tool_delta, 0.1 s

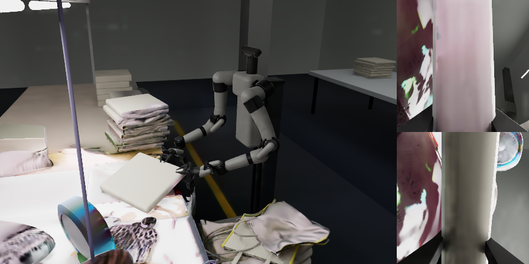R -201 848 1758, -37 24 -90, -15 -97 -20, 29. L -124 853 1677, -99 13 9, -15 -97 -21, 29. Camera 942, 0 34 94, 100 0 0

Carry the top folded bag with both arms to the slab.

R502494503501500501471 L502494499500500500471
